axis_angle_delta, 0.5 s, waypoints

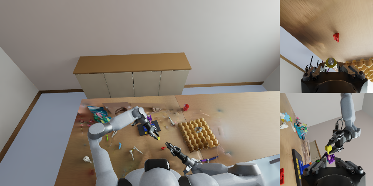R 350 -163 168, 68 72 15, 11 -30 95, 22. L 396 -95 181, -47 -58 -67, 87 -43 -24, 31. Camera -54 53 1290, 66 -1 -75, -4 -100 -2

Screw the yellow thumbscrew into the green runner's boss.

right position: 2.1 2.3 0.7; rotation: 0.49 -0.85 0.21 0.3; gripper: 2.1
left position: 1.2 -0.4 0.7; rotation: -0.86 -0.05 0.50 0.6; gripper: 0.0
